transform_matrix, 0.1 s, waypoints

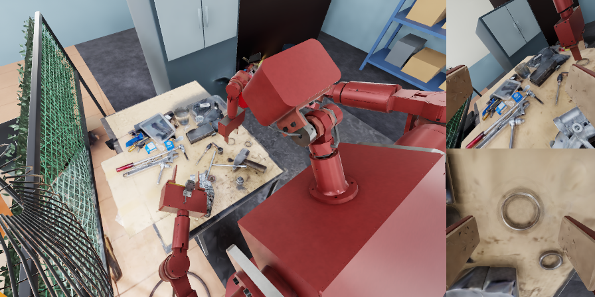R 547 -201 54, 0 -1 -100, 21 -98 1, 63. L 408 112 217, 82 -57 -5, -50 -68 -53, 74. Camera 54 220 851, 46 -35 -81, -60 -80 0
right matrix: 0.977 0.214 -0.001 0.547 0.214 -0.977 -0.006 -0.201 -0.002 0.006 -1.000 0.054; gripper: 0.063
left matrix: -0.266 -0.505 0.821 0.408 -0.459 -0.683 -0.568 0.112 0.848 -0.528 -0.050 0.217; gripper: 0.074

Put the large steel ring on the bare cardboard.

right matrix: 0.977 0.214 -0.002 0.550 0.214 -0.977 -0.009 -0.200 -0.004 0.009 -1.000 0.032; gripper: 0.064
left matrix: -0.266 -0.504 0.822 0.408 -0.453 -0.688 -0.567 0.112 0.851 -0.523 -0.046 0.216
